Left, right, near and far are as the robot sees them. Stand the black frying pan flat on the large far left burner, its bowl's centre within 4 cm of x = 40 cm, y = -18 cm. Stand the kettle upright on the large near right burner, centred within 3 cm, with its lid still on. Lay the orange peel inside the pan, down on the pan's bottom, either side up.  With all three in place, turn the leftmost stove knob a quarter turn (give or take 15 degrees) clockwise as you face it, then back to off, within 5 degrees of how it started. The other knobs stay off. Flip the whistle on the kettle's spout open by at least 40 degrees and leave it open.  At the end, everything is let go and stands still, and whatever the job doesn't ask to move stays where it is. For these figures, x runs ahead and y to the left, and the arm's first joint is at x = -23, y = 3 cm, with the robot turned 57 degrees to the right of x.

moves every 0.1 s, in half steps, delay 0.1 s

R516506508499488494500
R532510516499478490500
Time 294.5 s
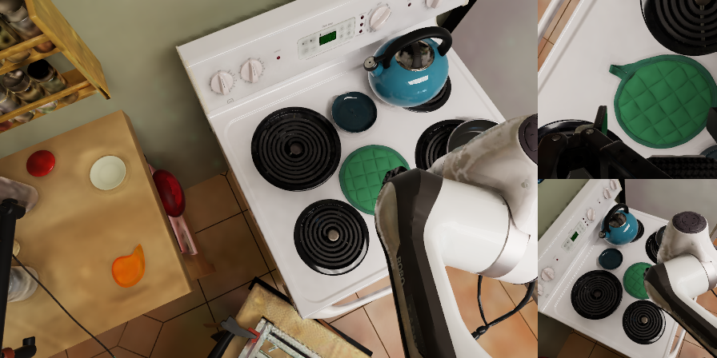C575 R572658281504600503412502548087e536561168

R552518527498464484500
R566522534499456480500
R576524537499450480500
R580524538497448479500
R580524538497448479500
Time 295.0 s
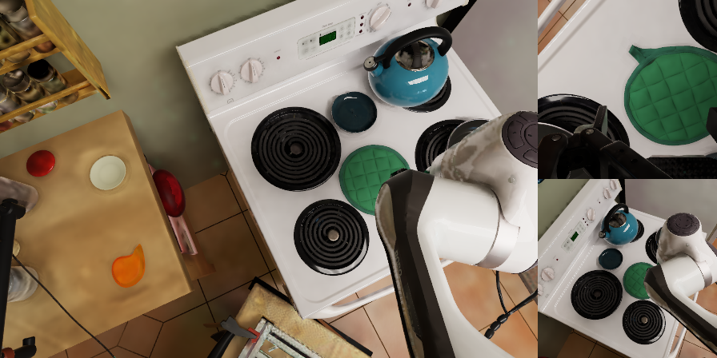C575 R580661284513599504405511528087e538562172

R579522539497448479500
R579522539498448477500
R579520539498446477500
R579520539498446477500
R579520539497446479500
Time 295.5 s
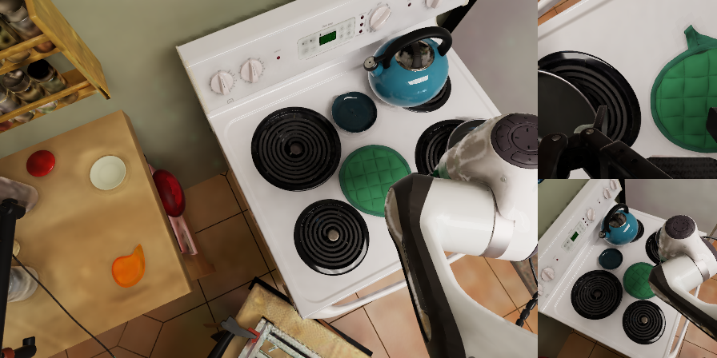C575 R593666291525597509403525498087e542563178

R579522539497448479500
R579522539498448477500
R576526537498448477500
R570530536498446477500
R563536531498458482500
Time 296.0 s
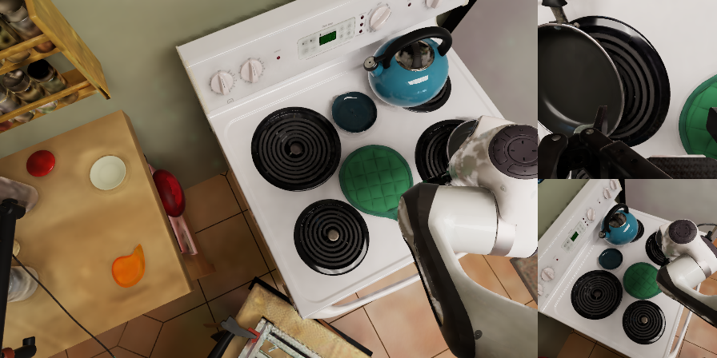C575 R606670297533593517413537468087e547564184

R554538528498472489500
R544538524498482492500
R536526521499488494500
R530522520500492496500
R525518516499494497500
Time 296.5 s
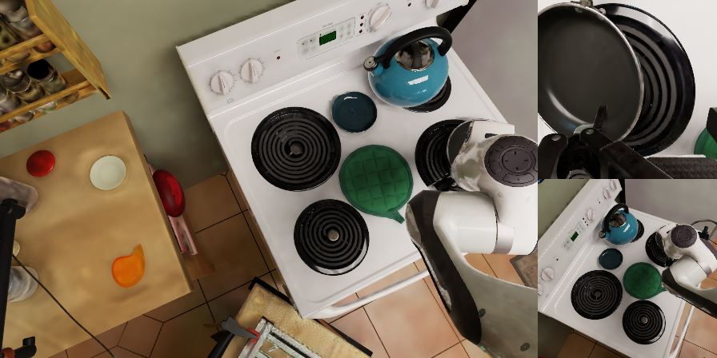C575 R613677300536591520420541456087e551567190

R523516512501494498500
R521516511
R522516510
R522516510
R522514510
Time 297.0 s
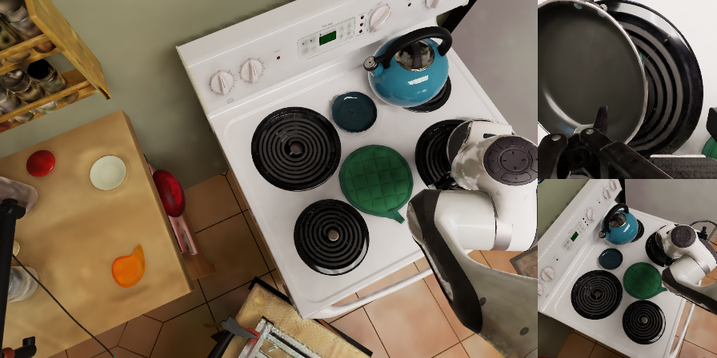C575 R615681302535591521420541455087e553568193

R519510508
R517504506
R514500504
R514496504
R512496503
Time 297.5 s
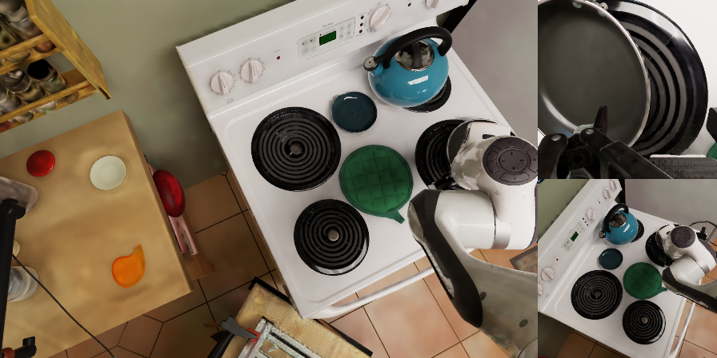C575 R616683302535591521421541455087e555569194

R512496503
R511498502
R508500503
R503500502
hold
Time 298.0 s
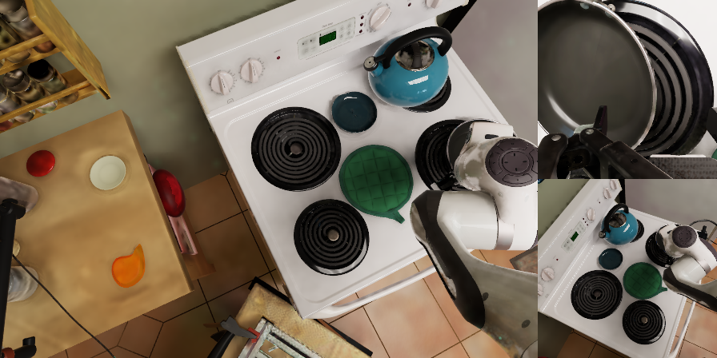C575 R618682303536591521422542454087e555569194

hold
hold
hold
R508528505500500500460
R518554512500500500460
R520560513500502500460
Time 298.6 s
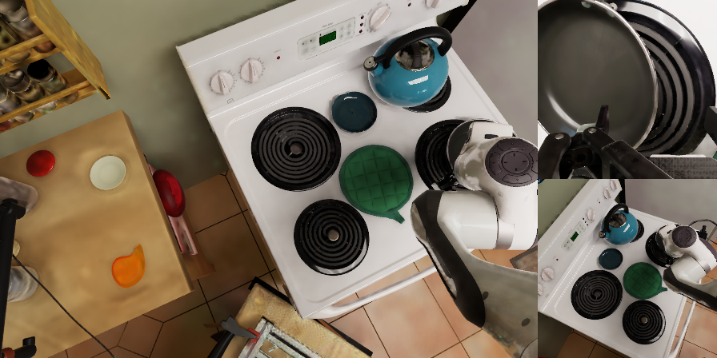C575 R618683303536591522422542453080e556569195

R519556515500504500460
R511534512502506501460
R505514510503506499460
R500500507503506499460
R498496503503506499463
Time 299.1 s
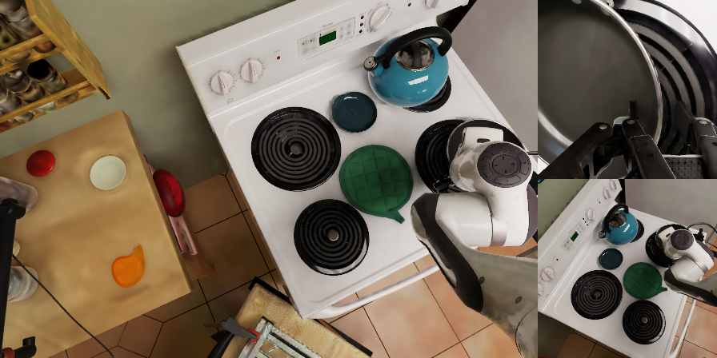C575 R621692304536591521423542452032e559573200

R496496502503506499473
R497498501502506501483
R496474500502504501492
R496450500502504501493
R481426500500502500493
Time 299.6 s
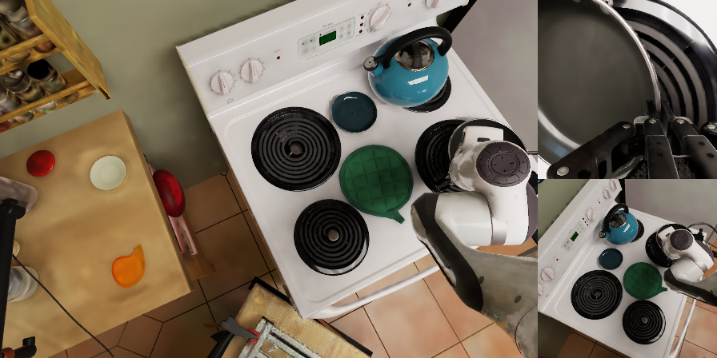C575 R621691305536591522422542453006e559573200

R466404497500502500493
R439408494
R416422491
R400444485
R393464478
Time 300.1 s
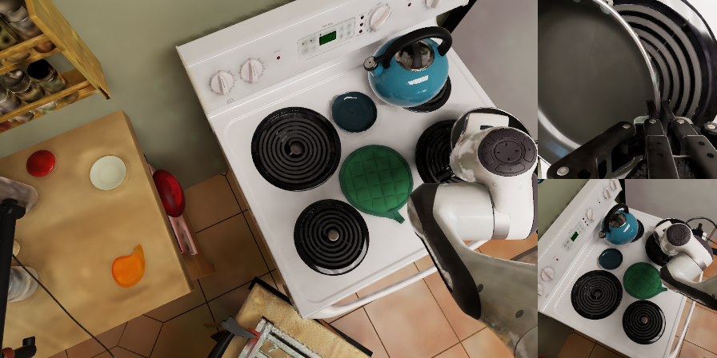C575 R614681308537590523423544454006e555570196

R390476474
R396478473
R398478474
R401476476
R404474478
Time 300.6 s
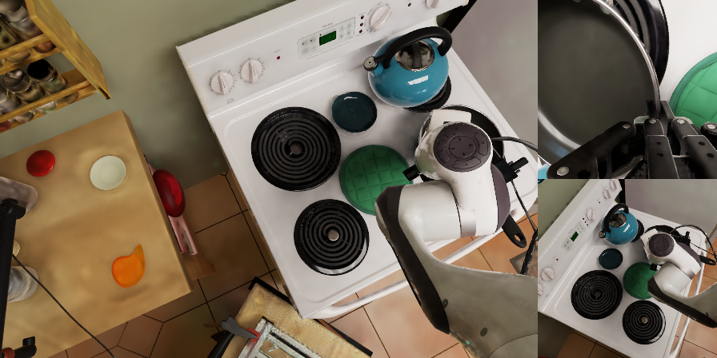C575 R595679308535591523422542454006e549567192

R406474480
R408476481
R408476481
R408478483
R408478483
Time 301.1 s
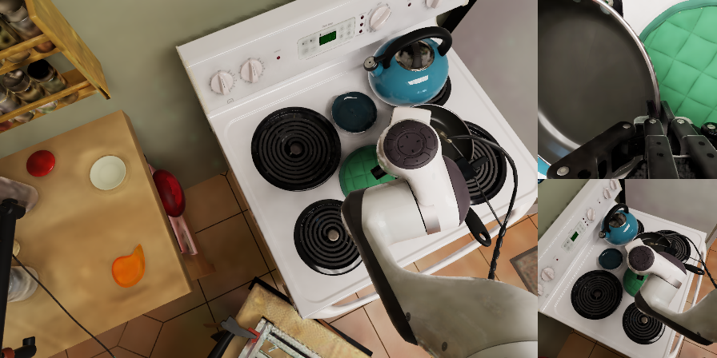C575 R576679309534591522421541454006e545566190

R410478485
R412480486499502494494
R413480487499502494493
R414478489497502493494
R413478491497502493494
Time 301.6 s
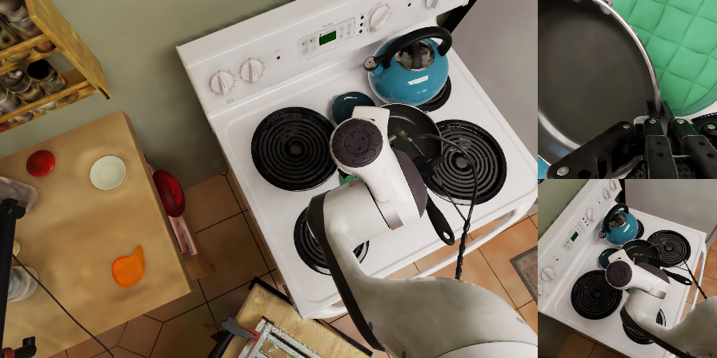C575 R558679309534591522421541454006e541566190

R414476497497502493493
R413476501499502494494
R414478504
R415482507
R414486508
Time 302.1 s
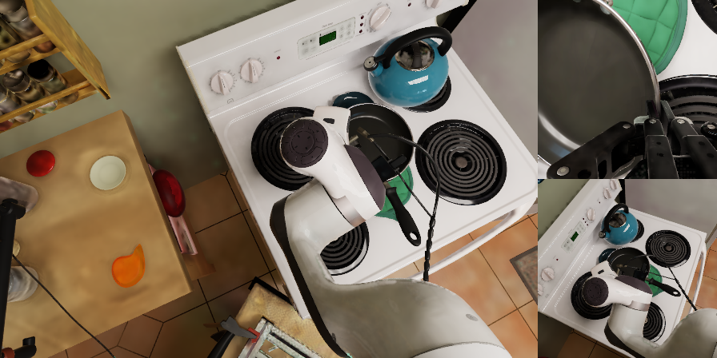C575 R540678309534591522421541454006e538566191

R412488510
R412488510497500493494
R411488512497500493494
R411488512
R411488512
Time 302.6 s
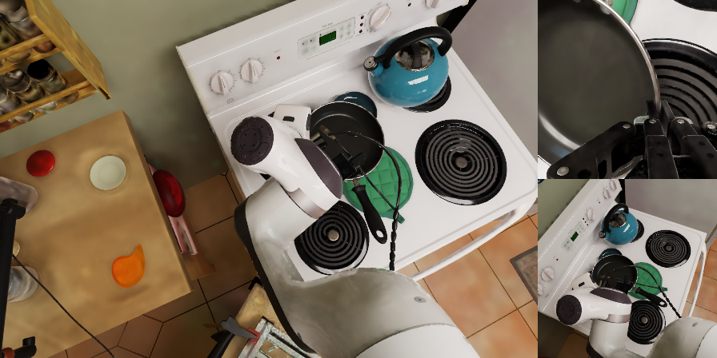C575 R523679311535591523421541454006e535567195

R411488512
R413492513
R412494514
R423512512
R437524512
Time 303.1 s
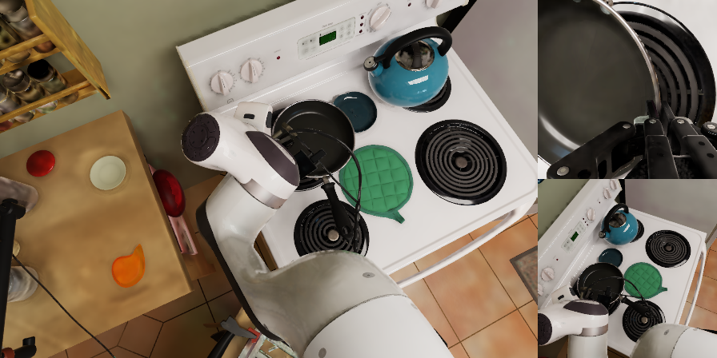C575 R505679312535591523422542454006e533570201

R459526509
R480530506
R495526504
R502520501
R502514501
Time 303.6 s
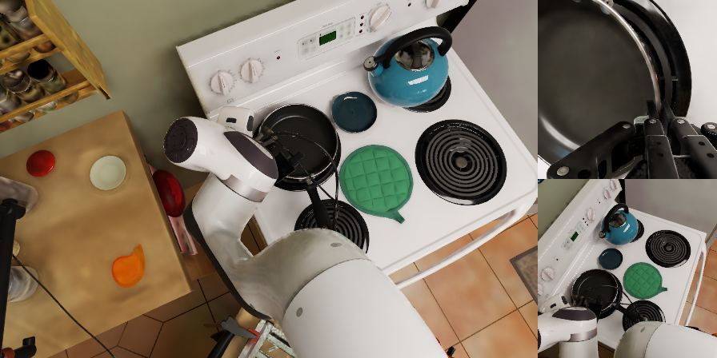C575 R498687313535591522422541454006e531574207

R502508501
R501504503
R501504503
R498504503
R498504503
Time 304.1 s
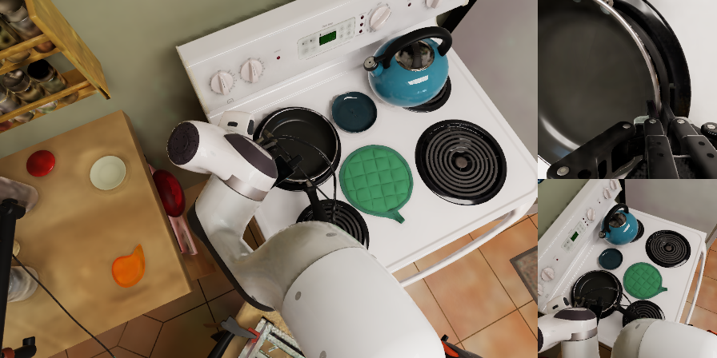C575 R499692313536591521422542454006e531576210

hold
hold
hold
hold
R499500502500500500540
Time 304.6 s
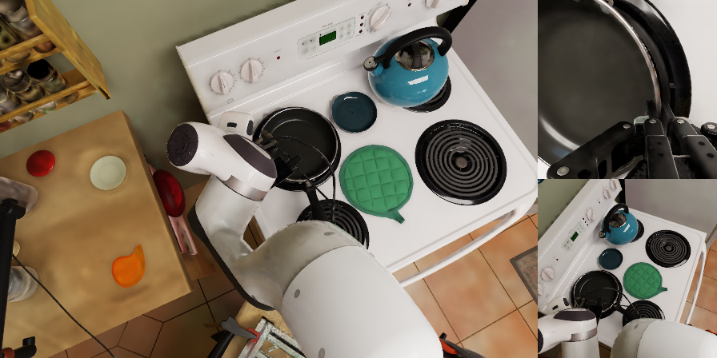C575 R498692313537591521422543454006e531576210

R499500502500500500540
R500500500500500500540
R499502497499500502540
R499504497499500502540
R499504497499500502540
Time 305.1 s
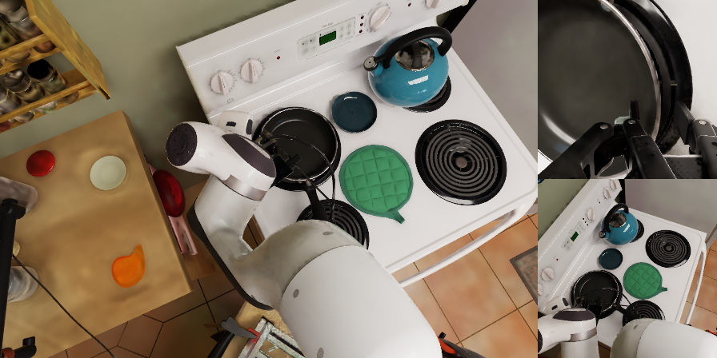C575 R498692314537590522422543454040e531576210

R499502497499500502540
R499502497499500502534
R501500498500500500525
R501500498500500500516
R501500498500500500507
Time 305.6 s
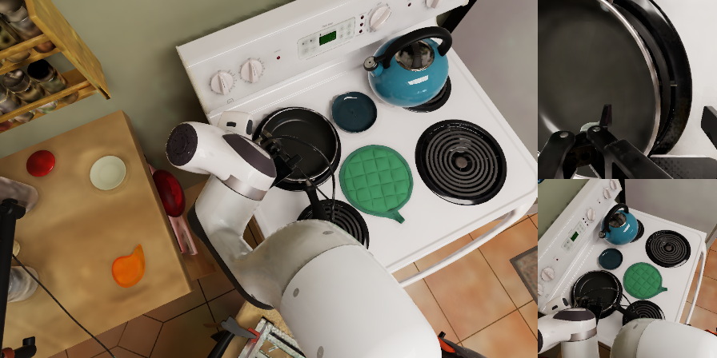C575 R498692314537590522422543454084e531576210

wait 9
R493478493
R484456487
R484428487
R486406489500502500500
R507404497508514503500
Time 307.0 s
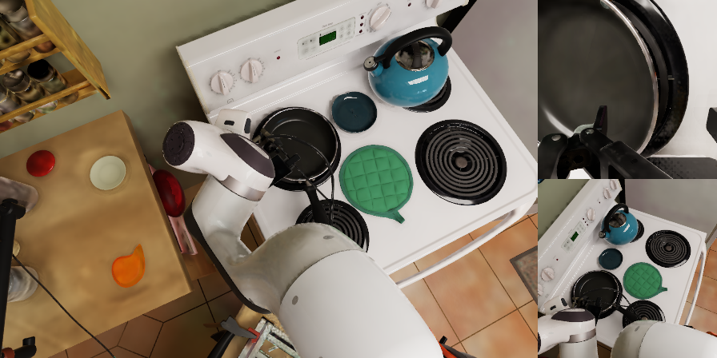C575 R497688314536591523421542455087e530575208

R525412509517526504500
R548428522523536505500
R566444531524542506500
R576454537526544507500
R578458546531544508500
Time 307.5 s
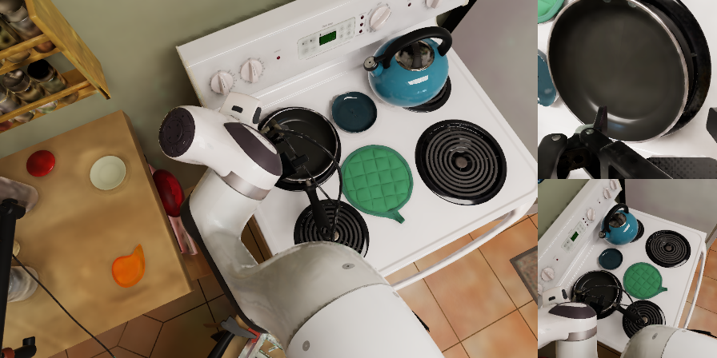C575 R502675318537589527414543474087e531571202

R576458552532542509500
R575456553533542507500
R574456555533542507500
R574454555533542507500
R573454557533542507500
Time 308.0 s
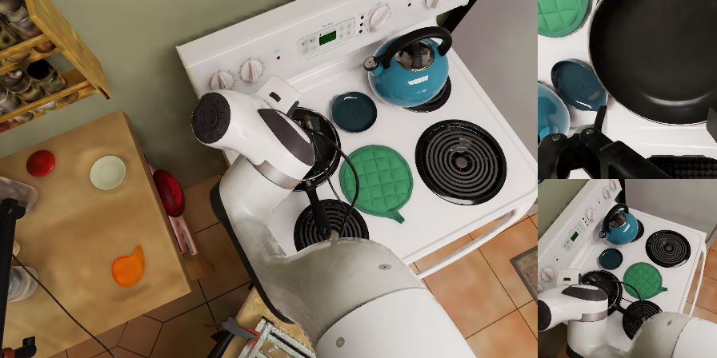C575 R516668327539586534408539507087e534571201

R573454557533542507500
R575456558533542507500
R573458560533542507500
R572460561533542507500
R573462564532542509500
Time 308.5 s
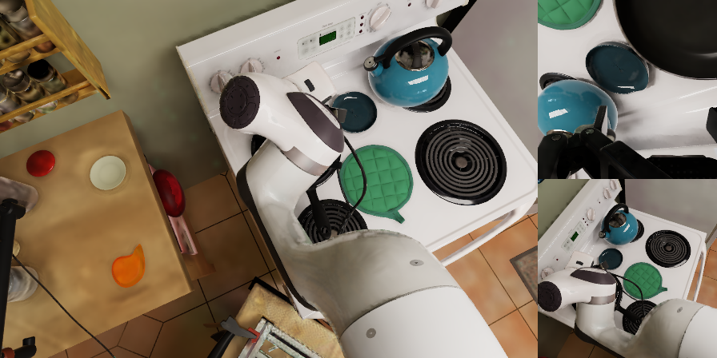C575 R530661335545580539413530539087e536571202

R571466567532542509500
R571468570532542509500
R571468570532542509500
R571468570533542507500
R574468570533542507500
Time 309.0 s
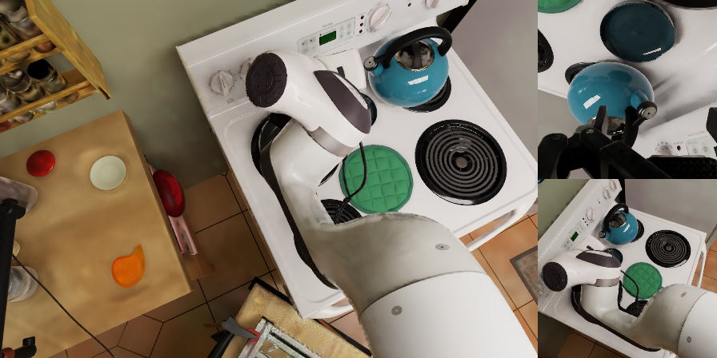C575 R544654345551575542425513565087e537573205

R575468568533542507500
R575468568531544508500
R576466566531544508500
R578466567529546507500
R579466566530546505500
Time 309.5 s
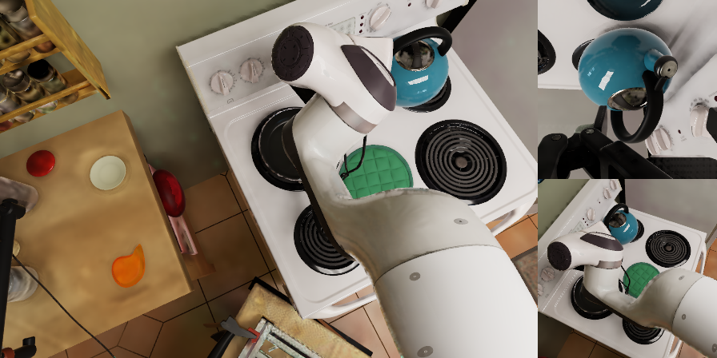C575 R558647355556570544444493583087e539577211

R579468566530546505500
R576470566530546505500
R577478564530548505500
R576486563530548505500
R554496549521536504500
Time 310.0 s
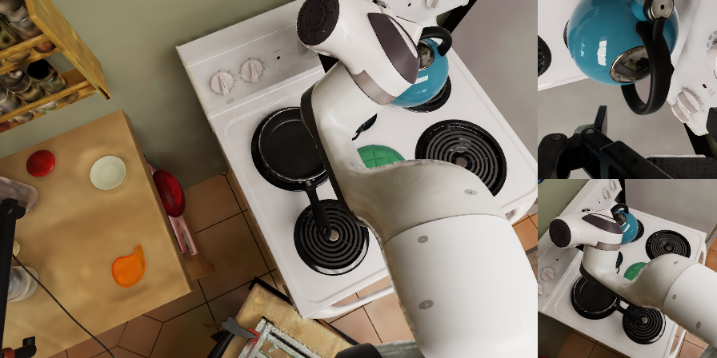C575 R572641365563566541469473591087e541583219

R547510545512522500500
R543518537506512499500
R543520533501510498500
R538518527499508497500
R532518523
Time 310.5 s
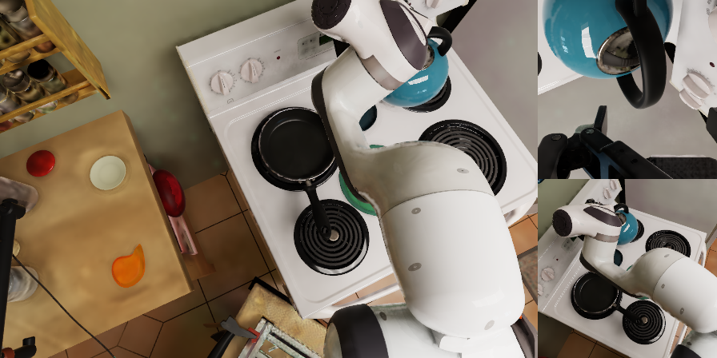C575 R580642371567563539479465591087e542591226

R529520518
R526520515
R525518514
R523518512
R523516512
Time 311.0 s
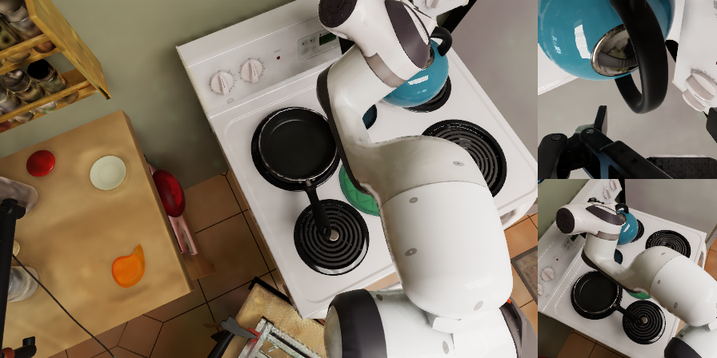C575 R584645374568563539481465591087e543595229

R523518512
R520514510
R515512510
R510508507
R507506507
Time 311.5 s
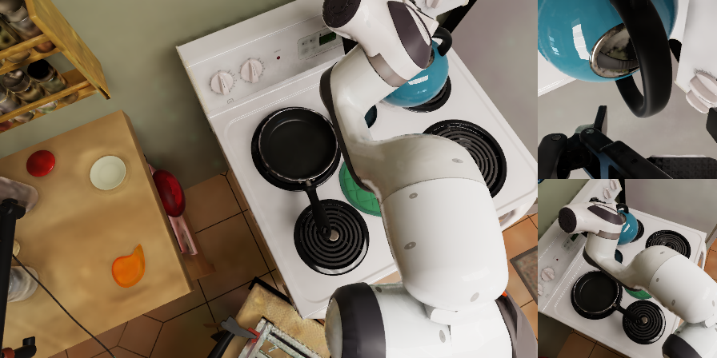C575 R586647375568563538482464592087e543597230

R508506505
R508506505
R507506504
R506506502
R503504499
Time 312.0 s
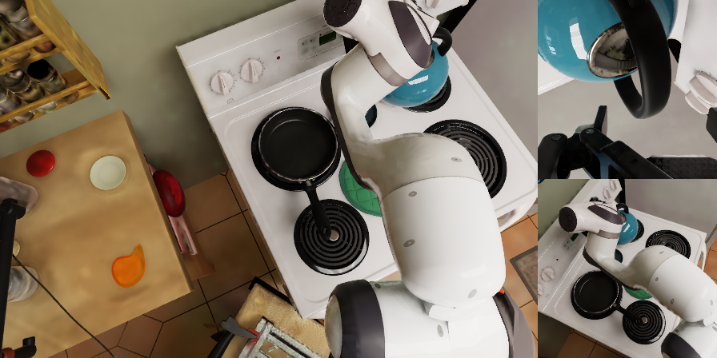C575 R587647376568562538481465592087e544598231

hold
R498500496
R496498495
R496500495
R496500495
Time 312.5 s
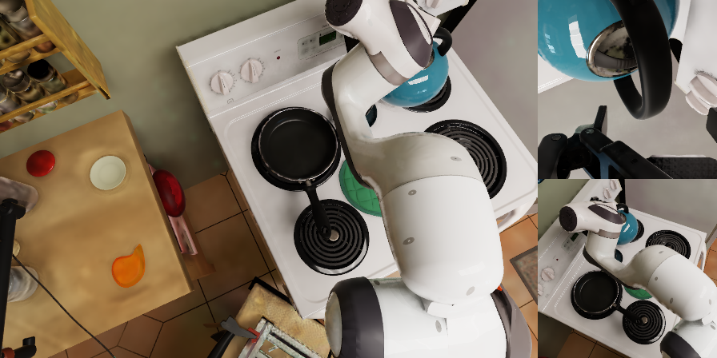C575 R587647376568562538481466592087e544599232

R498502496
hold
hold
hold
R518516509500498500460
R537532519498498499460
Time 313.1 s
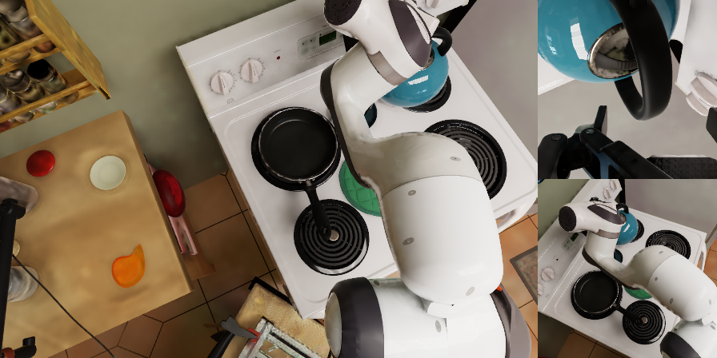C575 R587647376568563537481466592086e544599232

R535532520498498499460
R526524522501498498460
R510512521503498499460
R499502521503496499460
R496498517503496499460
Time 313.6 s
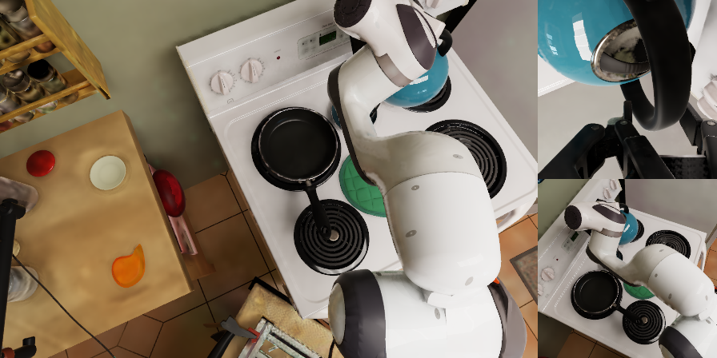C575 R592651376569563535482468593041e546602234

R497504512501496498463
R507494493501498498471
R517478478503498499471
R528462456503498499471
R540446438
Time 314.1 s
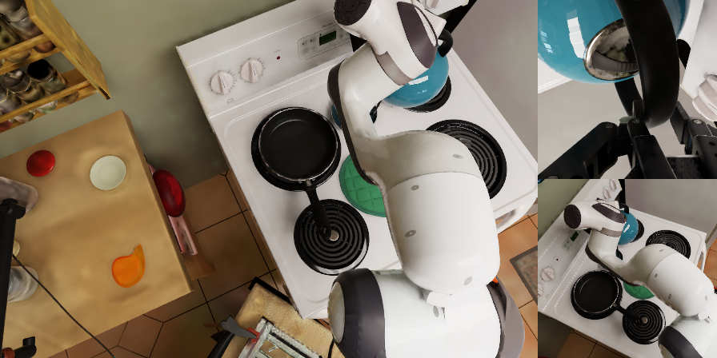C575 R592650377568563537481468593029e546602233

R550440416502500501490
R555434400
R555436393503500502490
R553438389
R550444387505500503490
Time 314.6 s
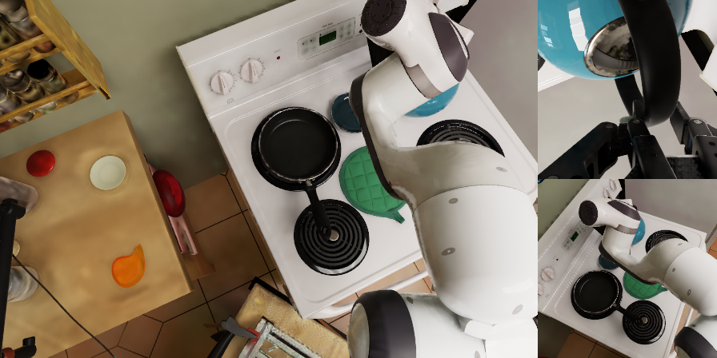C575 R601649368567565536481468593029e549592226

R548448386505500503490
R545452386507500504490
R544452388508500503490
R543452390508500503490
R543452390509500504490
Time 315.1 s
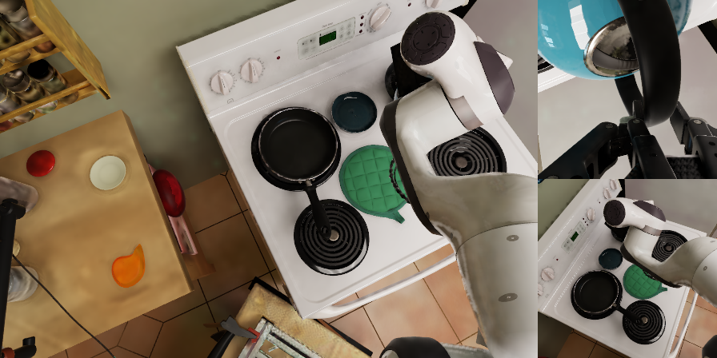C575 R611648353564568535483468593029e552581215

R542450391508500505490
R541450393508498505490
R541450393507498504490
R540450395508498503490
R540450395508498503490
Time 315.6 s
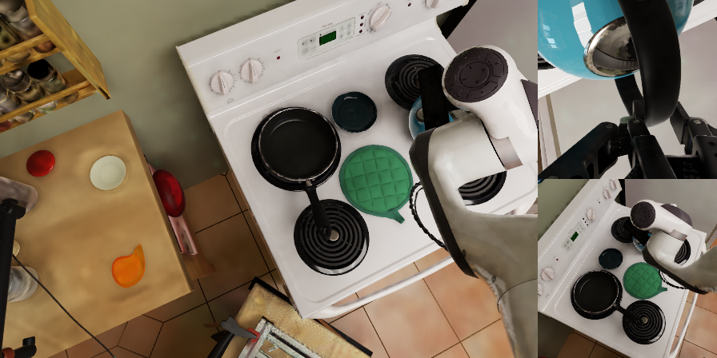C575 R621648337562570535485466593029e553574204

R539452396507496504490
R535458401505496503490
R530462410506496502490
R522464426507496500490
R508474448507496500490
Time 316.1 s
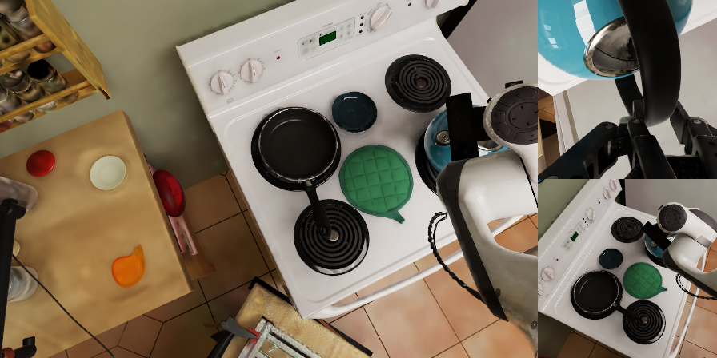C575 R630649323559573535487465593029e553569195

R498484463506496499490
R493492474
R494498477
R496502476
R499506476
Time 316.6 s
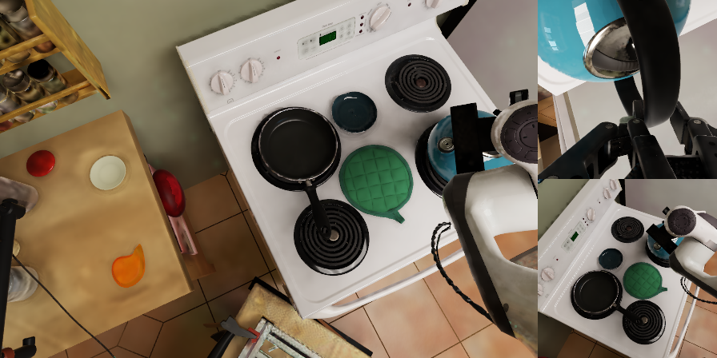C575 R631649320558572537485464592029e553568193

R502512475
R503516473
R503520473
R503518473
R502518475503504502490
